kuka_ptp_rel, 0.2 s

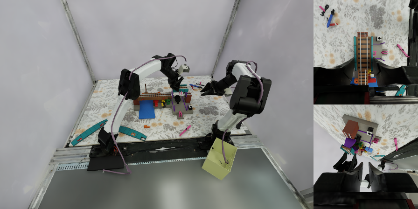R joints -22 74 65 -73 -32 65, 240 -270 198, 31 46 -83, -94 -1 -35, 18. L joints -44 136 135 -55 32 36, 360 -135 165, -1 -72 -70, -100 1 0, 58. Camera -381 67 707, 73 -6 -69, -8 -100 0

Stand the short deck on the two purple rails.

R: GRIP(18.9)
L: PTP_REL {A1 -0.01, A2 -0.44, A3 -2.04, A4 1.71, A5 -0.01, A6 -0.01}
L: GRIP(17.3)
